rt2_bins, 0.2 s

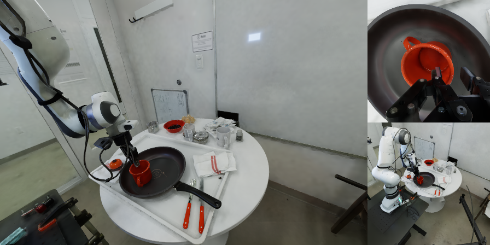R 455 66 88, -2 -24 -97, 10 97 -24, 39. Camera 208 -462 517, 70 56 -44, 56 -81 -14

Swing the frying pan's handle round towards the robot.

0 129 131 156 130 131 144 147
